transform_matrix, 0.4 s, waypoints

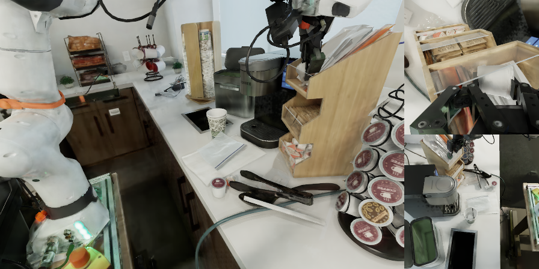R 693 -167 616, 35 27 -90, 50 75 42, 42. Camera 199 -551 762, 34 80 -49, 90 -43 -10
matrix: -0.791 0.504 0.347 0.693 0.599 0.753 0.272 -0.167 -0.124 0.423 -0.898 0.616; gripper: 0.042

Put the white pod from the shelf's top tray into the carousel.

matrix: -0.790 0.507 0.345 0.693 0.601 0.753 0.268 -0.169 -0.124 0.419 -0.899 0.634; gripper: 0.002
